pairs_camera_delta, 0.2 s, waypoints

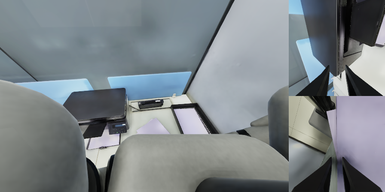R 201 410 544, -16 78 61, -56 -57 60, 21. L -379 146 381, -10 -4 99, 9 99 5, 32. Base. Camera 692, 0 -69 -72

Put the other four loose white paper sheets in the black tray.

R: position x=-5 y=-4 z=+2 rotation rx=+1.0 ry=-1.0 rz=+0.3 grip=+3 | L: rotation rx=+0.0 ry=+0.0 rz=+0.0 grip=-1 | base forward=+0 left=+0 turn_left=+0.0
